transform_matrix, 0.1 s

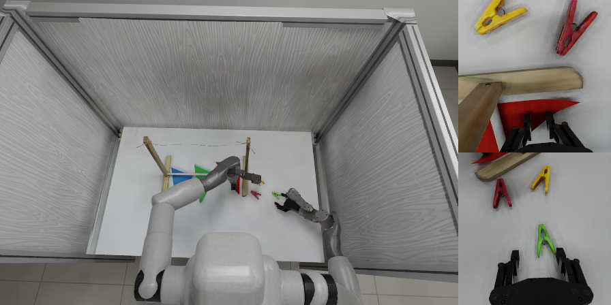R 368 -239 17, 48 61 -63, 79 -61 1, 53. L 440 -6 14, 0 -9 -100, -100 3 0, 21. Camera 64 11 1317, 40 1 -92, 3 -100 0
right matrix: 0.381 0.792 0.477 0.368 0.505 -0.611 0.610 -0.239 0.774 0.009 -0.633 0.017; gripper: 0.053
left matrix: -0.034 -0.999 -0.001 0.440 -0.996 0.034 -0.087 -0.006 0.087 -0.002 -0.996 0.014; gripper: 0.021

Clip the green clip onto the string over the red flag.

right matrix: 0.364 0.812 0.456 0.374 0.518 -0.583 0.626 -0.239 0.774 0.008 -0.633 0.017; gripper: 0.052
left matrix: -0.033 -0.999 -0.002 0.440 -0.996 0.033 -0.088 -0.007 0.088 -0.001 -0.996 0.014; gripper: 0.020
